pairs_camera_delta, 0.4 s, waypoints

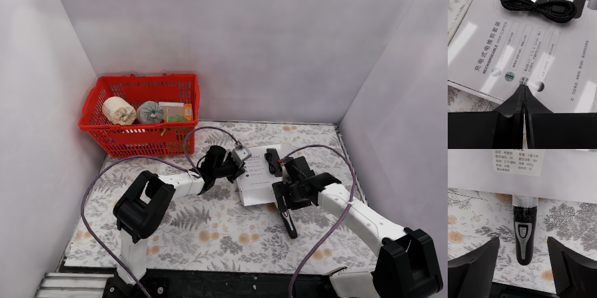R 231 209 826, -11 32 94, 97 -18 17, 60. L 78 87 921, 79 -10 60, 48 71 -51, 0. Camera 858, 2 -62 -79

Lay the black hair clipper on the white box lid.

R: position x=+5 y=+22 z=+14 rotation rx=+0.0 ry=+0.2 rz=+0.1 grip=-1 | L: position x=-2 y=+9 z=+3 rotation rx=-1.5 ry=-0.5 rz=+0.9
